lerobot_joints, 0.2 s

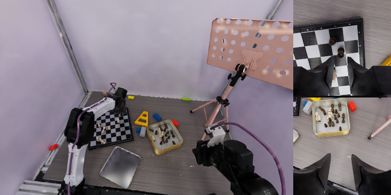R joints 18 35 59 -55 -2 -1, 183 -239 267, 80 29 -52, 34 -94 0, 45. L joints -15 125 100 -35 -15 -22, 503 200 63, 54 12 -83, 20 -98 -1, 28. Camera -89 -22 828, 71 5 -71, 9 -100 3
{"right_j1.pos": 17.7, "right_j2.pos": 34.9, "right_j3.pos": 58.9, "right_j4.pos": -55.3, "right_j5.pos": -2.1, "right_j6.pos": -1.0, "right_grip.pos": 52, "left_j1.pos": -15.1, "left_j2.pos": 124.9, "left_j3.pos": 100.2, "left_j4.pos": -34.8, "left_j5.pos": -15.0, "left_j6.pos": -22.4, "left_grip.pos": 33}

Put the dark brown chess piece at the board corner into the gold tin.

{"right_j1.pos": 17.7, "right_j2.pos": 34.9, "right_j3.pos": 58.9, "right_j4.pos": -55.3, "right_j5.pos": -2.1, "right_j6.pos": -1.0, "right_grip.pos": 52, "left_j1.pos": -14.6, "left_j2.pos": 127.0, "left_j3.pos": 100.0, "left_j4.pos": -32.3, "left_j5.pos": -14.4, "left_j6.pos": -21.6, "left_grip.pos": 33}
